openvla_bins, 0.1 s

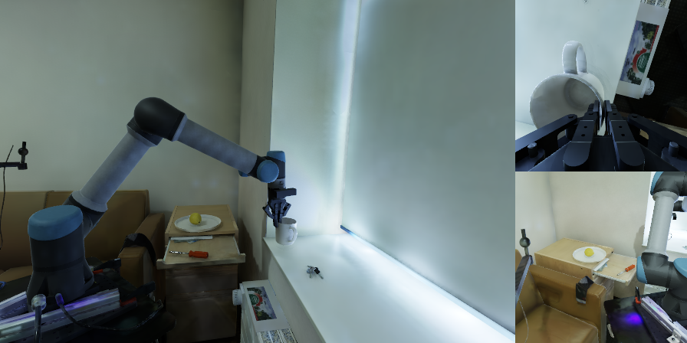R 83 216 1068, 3 99 15, -90 9 -43, 6. Camera 549, 2 -99 -13

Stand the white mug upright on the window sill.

135 129 125 129 131 128 0
